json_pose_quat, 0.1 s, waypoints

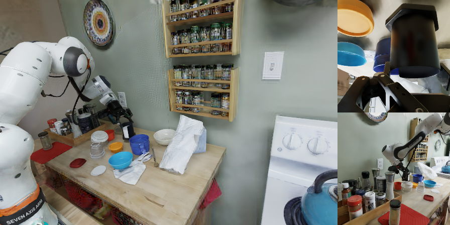R 572 129 115, -11 -72 -68, 99 -16 1, 69. Camera -76 -623 532, 77 53 -35, 54 -84 -8
{"arm": {"position": [0.572, 0.129, 0.115], "rotation": [0.260, 0.700, 0.594, -0.300], "gripper": 0.069}}

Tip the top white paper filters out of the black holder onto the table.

{"arm": {"position": [0.575, 0.138, 0.084], "rotation": [0.252, 0.712, 0.577, -0.311], "gripper": 0.029}}
